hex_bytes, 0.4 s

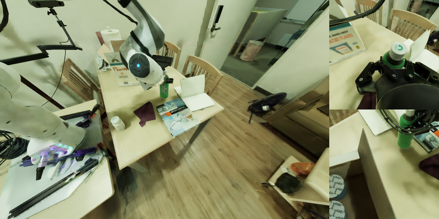R 4 363 531, 24 65 72, 95 0 -31, 67. Camera 517, 1 78 62, 100 -1 0

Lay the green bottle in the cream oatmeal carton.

AFB5965CA9D072A550B11
